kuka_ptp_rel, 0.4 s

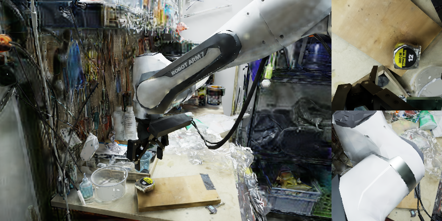R joints 7 19 -2 -105 0 126 12, 631 57 110, 0 -1 -100, 13 99 -1, 90. Camera 209 528 506, 57 -75 -32, -79 -61 2

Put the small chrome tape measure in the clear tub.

PTP_REL {A1 -0.05, A2 -0.03, A3 0.01, A4 -0.06, A5 -0.01, A6 0.03, A7 -0.03}
